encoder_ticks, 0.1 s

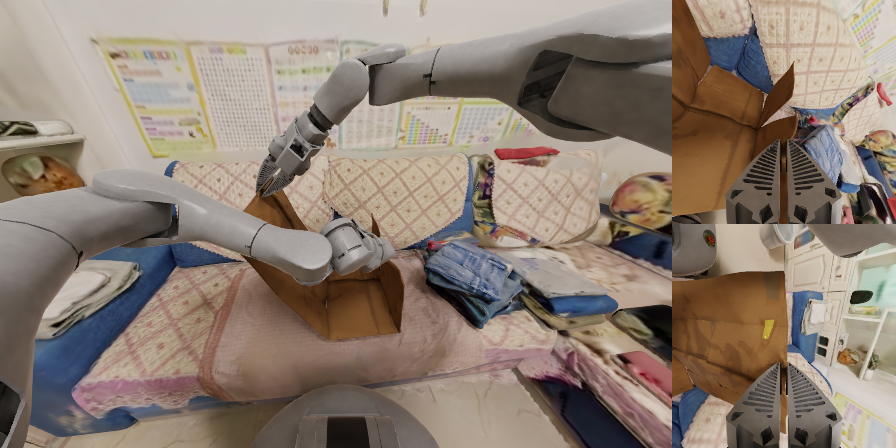R joints 71 -17 -108 -74 17 34 39, 544 227 520, 19 69 -70, -9 72 69, 9. L joints -43 31 112 -133 -145 -48 50, 533 -135 295, 65 -43 -62, 10 -76 64, 9. Base. Camera 40 24 705, 87 0 -50, 0 -100 0
2851,1850,821,1211,2242,2433,2497,9,1564,2401,3319,530,404,1499,2617,9,0,0,2048

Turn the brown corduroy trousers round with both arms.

2852,1850,824,1213,2243,2434,2498,0,1565,2400,3319,530,404,1498,2616,0,0,0,2048
